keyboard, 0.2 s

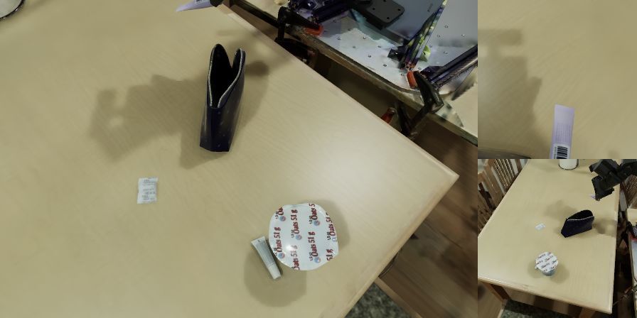R -42 367 489, -61 79 6, 5 -4 100, 16. Camera 542, -1 90 44, 100 2 0

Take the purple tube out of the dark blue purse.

> a11 f13 w16 i1 q3 j3 x7
